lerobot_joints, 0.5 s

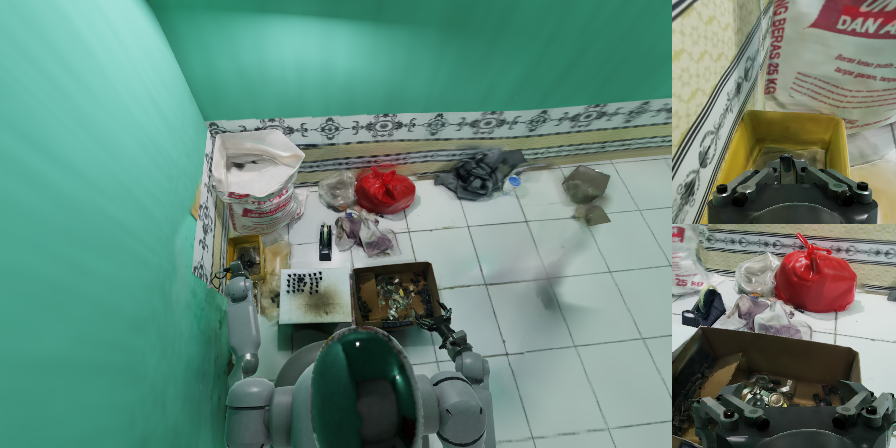R joints -106 76 55 116 9 -13 -32, 315 -324 255, 80 24 -55, 29 -96 2, 97. L joints 54 -76 -41 -72 -12 32 0, 593 434 151, 73 19 -66, 24 -97 -2, 11. Camera 46 35 1534, 44 -2 -90, -4 -100 0
{"right_j1.pos": -106.3, "right_j2.pos": 76.1, "right_j3.pos": 55.2, "right_j4.pos": 115.7, "right_j5.pos": 9.0, "right_j6.pos": -13.4, "right_j7.pos": -32.4, "right_grip.pos": 100, "left_j1.pos": 53.7, "left_j2.pos": -75.6, "left_j3.pos": -41.0, "left_j4.pos": -71.7, "left_j5.pos": -12.3, "left_j6.pos": 31.8, "left_j7.pos": -0.1, "left_grip.pos": 12}

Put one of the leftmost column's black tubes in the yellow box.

{"right_j1.pos": -106.3, "right_j2.pos": 76.1, "right_j3.pos": 55.2, "right_j4.pos": 115.7, "right_j5.pos": 9.0, "right_j6.pos": -13.4, "right_j7.pos": -32.4, "right_grip.pos": 100, "left_j1.pos": 51.2, "left_j2.pos": -75.8, "left_j3.pos": -42.0, "left_j4.pos": -66.9, "left_j5.pos": -11.6, "left_j6.pos": 30.2, "left_j7.pos": 1.2, "left_grip.pos": 9}
